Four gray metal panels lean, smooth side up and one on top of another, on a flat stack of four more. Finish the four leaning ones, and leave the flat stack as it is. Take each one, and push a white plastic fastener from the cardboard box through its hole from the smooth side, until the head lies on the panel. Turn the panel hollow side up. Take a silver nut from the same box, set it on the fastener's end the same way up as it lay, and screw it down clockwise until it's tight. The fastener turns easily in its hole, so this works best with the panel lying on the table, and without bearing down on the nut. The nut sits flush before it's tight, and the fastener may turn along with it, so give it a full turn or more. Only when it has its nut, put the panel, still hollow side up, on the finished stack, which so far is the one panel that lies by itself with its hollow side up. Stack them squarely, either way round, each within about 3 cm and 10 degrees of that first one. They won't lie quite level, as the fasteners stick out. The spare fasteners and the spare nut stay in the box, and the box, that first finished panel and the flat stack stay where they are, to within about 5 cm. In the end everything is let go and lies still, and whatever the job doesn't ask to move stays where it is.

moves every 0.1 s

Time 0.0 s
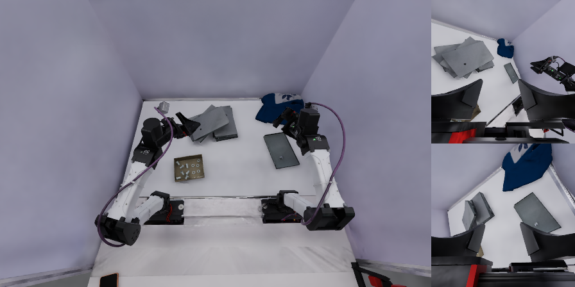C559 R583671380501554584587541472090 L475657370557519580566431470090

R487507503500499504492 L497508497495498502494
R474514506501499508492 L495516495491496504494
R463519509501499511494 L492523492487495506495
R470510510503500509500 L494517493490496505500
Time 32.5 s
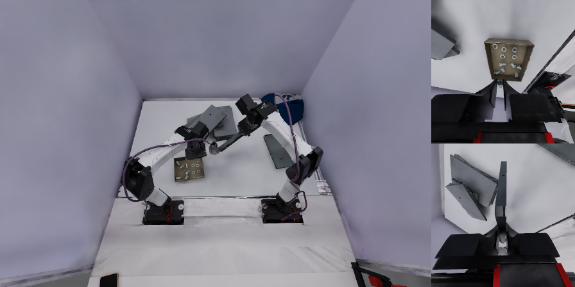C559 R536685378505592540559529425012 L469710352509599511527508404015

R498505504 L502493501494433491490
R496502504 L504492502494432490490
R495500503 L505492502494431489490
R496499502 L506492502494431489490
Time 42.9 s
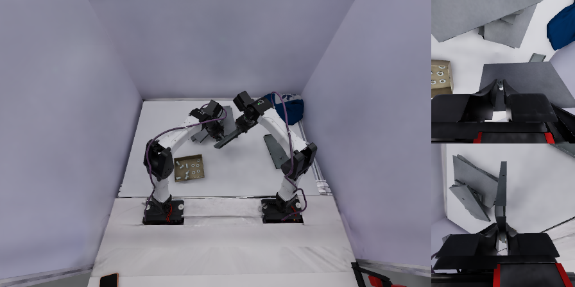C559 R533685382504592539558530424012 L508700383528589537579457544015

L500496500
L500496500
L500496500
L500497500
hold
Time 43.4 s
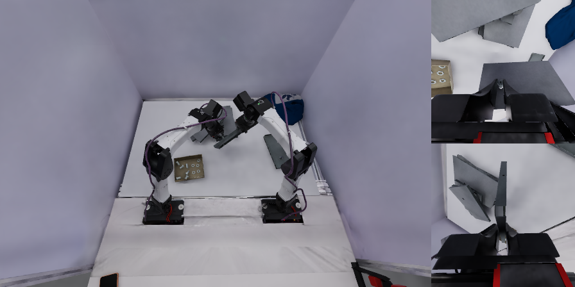C559 R533685382504592539558530424012 L508699383528588537579456543015

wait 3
R499500502
R497499504
R496499505501500500490
R495499507
R496501506
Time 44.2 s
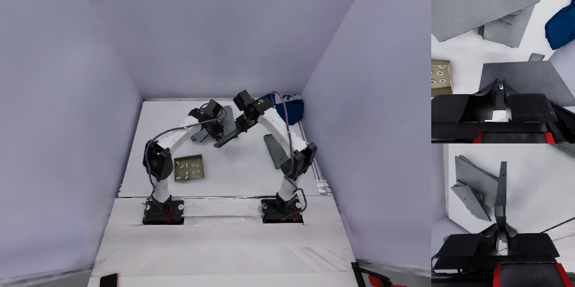C559 R533684383504592540557530424012 L507699383528588537579456543015

R497502506
R496502506
R496501507
R496501508 L502501499
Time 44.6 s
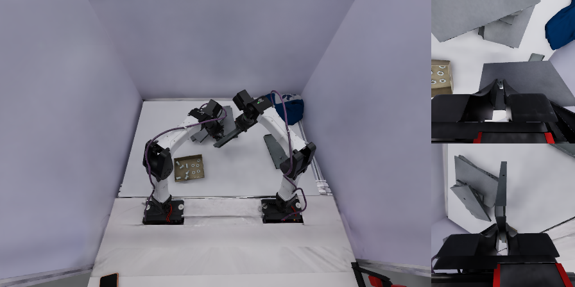C559 R532684383504592539558530424012 L507699383528588538579456544015

R495501508 L503501498
R495500509 L503502497
R494500509 L503502496
R494500510 L503502496
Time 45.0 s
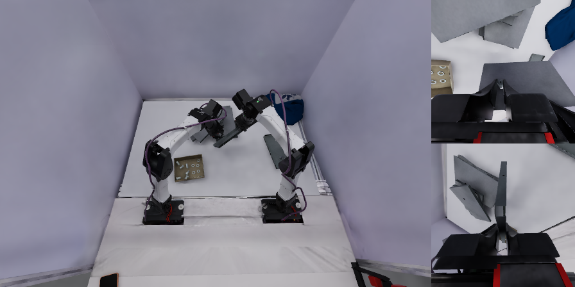C559 R532684383505592538558529424012 L507699383528588538579456544015

R494500510 L504503495
R494499509503500501490 L504503494
R495499509503500501490 L504503494
R495499509503500502490 L504503494
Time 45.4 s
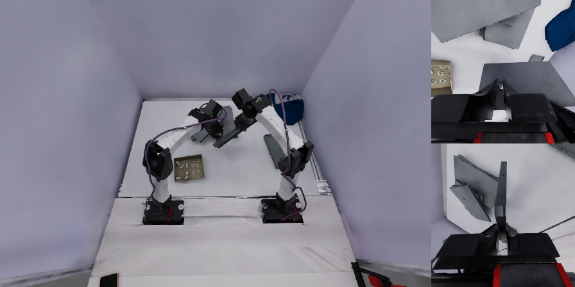C559 R532684384505592538558528424012 L507699383527588538578456545015

R495499509503500502490 L504502494
R495499509503500502490 L505502494
R494499508503500502490 L505502494
R494499508503500502490 L504503495
R495499508503501502490 L504502495
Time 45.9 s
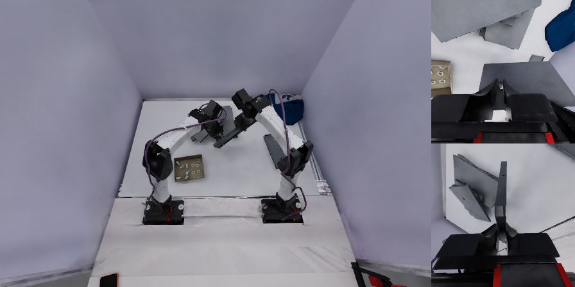C559 R532684384505592538559528424012 L507699383527588539578456545015

R495498508503501502490 L504501495
R496497507503501502490 L504500495
R496497507503501502490 L504500495
R496497507503501502490 L504500495
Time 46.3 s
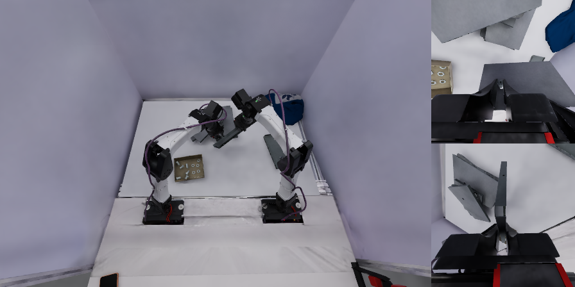C559 R532685384505592538559527424012 L507700383526588540578457545015

R500500500500500500490 L500500500500500500490
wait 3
R500500500 L501498499
R500501500 L501497499
R500502500 L501495499
R500502501 L501494498
R500502501 L501494498
R500502500 L501493498
R499503500 L501494498
R499503500 L501494499
R500503500 L501493499
R500503500 L501494498
R500503500 L501494498
R501502498 L501495498
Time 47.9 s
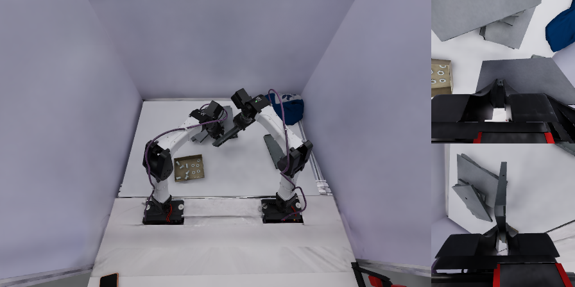C559 R530684385504592540559530425012 L507699382526588539579457544015

R504504494497500498490 L499496501
R505504495498500498490 L500496502
R505503495498501498490 L501497503
R505503495 L501496503
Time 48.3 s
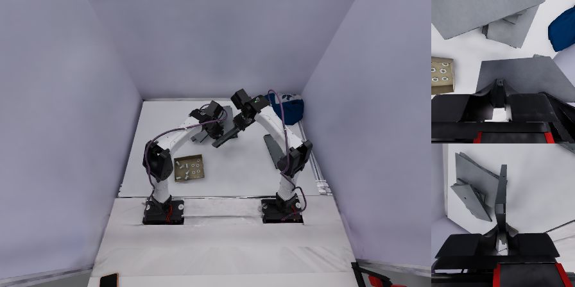C559 R530685385503592539559530425012 L507699381524589538579459545015

R505500495 L502496505
R505500495 L503496506502500498490
R505500495 L503496505502500498490
R504500495 L503496505502500498490
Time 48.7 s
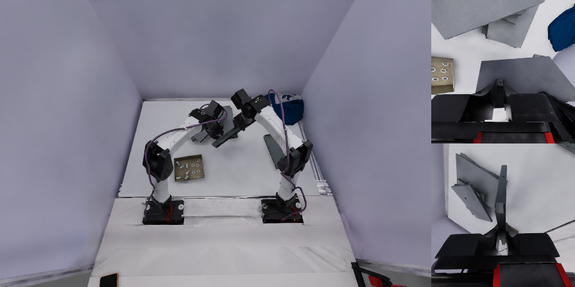C559 R530685385504592540558530425012 L507698381525589538579459545015

R504501496 L503497505
R504502496 L502498504
R504502496 L502499504
R503502496 L502499504
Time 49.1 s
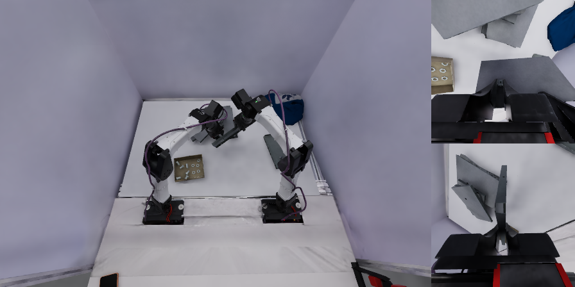C559 R531685385504592540558530424012 L507698381525589538579459545015

R502502496 L501499505
R502502497 L501499505
R502502497 L501499505
R502502497 L501499505
R501502497 L501499504
R501502497 L501499504
R501502497 L500499504
R501502497 L500499504
R500502497 L500499504
R500501497 L500501503
R500499498 L501502502
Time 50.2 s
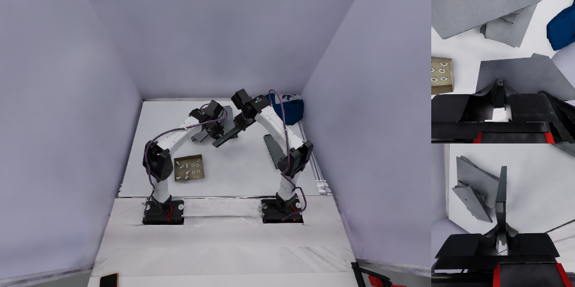C559 R531684385505592540558530424012 L507698381526589538579458544015

R500498499 L501504501
R499497500 L499506501
R497498500498498501490 L497509499
R495499500497498501490 L494512497500498503490
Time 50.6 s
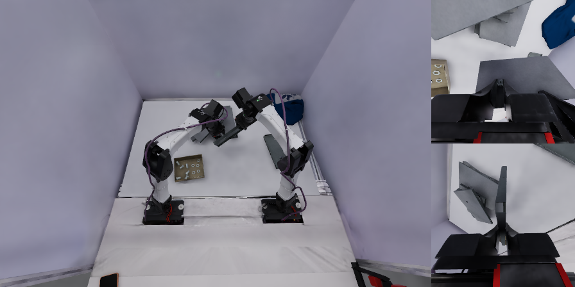C559 R533683386508591541557529423012 L510697382530587539578454543015

R493500499497497502490 L493513496499498504490
R492499499497497502490 L491512496499498504490
R491499498498497503490 L490510495499497505490
R491499498498497504490 L490510495499497505490
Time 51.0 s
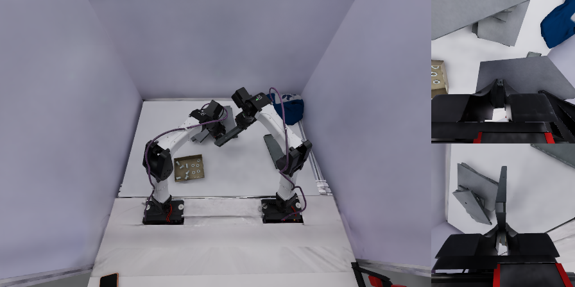C559 R534683386510591540557527423012 L510698383531586539577453542015

R490499498498497504490 L489511495499497506490
R490499498498497504490 L489511495499497506490
R491499498499497504490 L490510495498497505490
R492497499499497504490 L490508495498498505490
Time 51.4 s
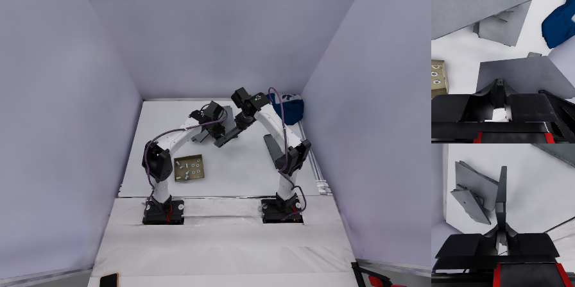C559 R533684386509592538558526423012 L510698382531587539577453543015

R494496499500498504490 L492507496499498505490
R494496500501498503490 L493507496498499504490
R495496500501499503490 L494507497498499504490
R496496501 L495507497498499503490
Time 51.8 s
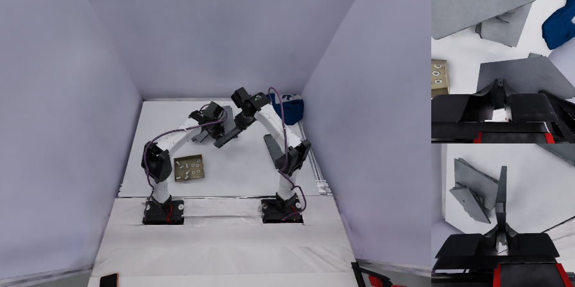C559 R533684385508592538559526424012 L509698382529587540577454543015

R496496501 L496507498498500503490
R496496501 L496507498498500503490
R497496501 L496507498498500503490
R497496501 L496507498498500503490
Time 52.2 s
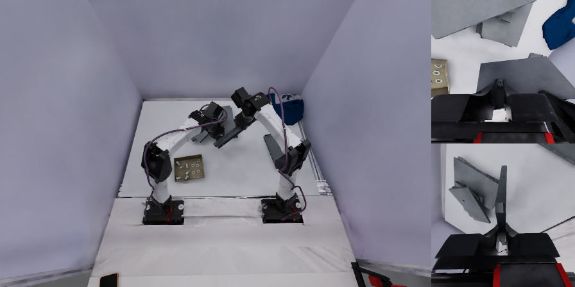C559 R532684385507593537559526424012 L509698382529587540577454543015

R498496502 L497506499
R498496502 L497506499
R498496502 L497506499
R499496502 L498505499
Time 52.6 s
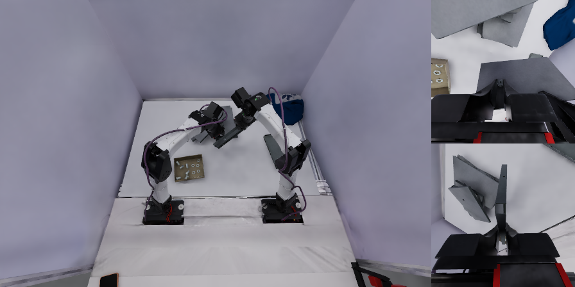C559 R532684385506593537559526424012 L508698382528587540578455544015

R500497503 L498505499
R500497503 L498505499
R500497503 L499505499
R501497502 L499505499
